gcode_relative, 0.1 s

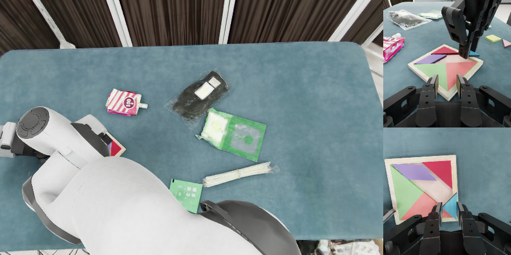R 418 292 42, 3 -5 -100, -61 -79 2, 22. L 454 382 27, 9 -89 -45, -99 -10 0, 29. Camera 241 -13 833, 37 4 -93, 10 -100 0

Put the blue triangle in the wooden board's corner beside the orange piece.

T1 G91 G1 X0.7 Y0.6 Z-2.3 A0.0 B0.0 C0.3 S0.0
